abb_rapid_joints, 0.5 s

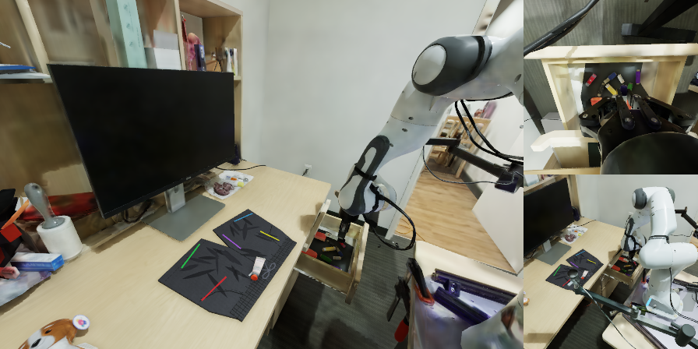R joints -50 53 2 -122 -9 175 -42, 352 -367 -93, 1 0 -100, -6 100 0, 18. Camera 277 390 526, 49 -75 -45, -82 -57 6
MoveAbsJ [-49.7,53.0,2.0,-121.7,-8.9,175.4,-42.1], vmax, fine, tool0;
g_MoveTo 17.7;

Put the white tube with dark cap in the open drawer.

MoveAbsJ [-76.4,75.9,23.7,-106.1,-17.5,188.3,-57.0], vmax, fine, tool0;
g_MoveTo 0.3;
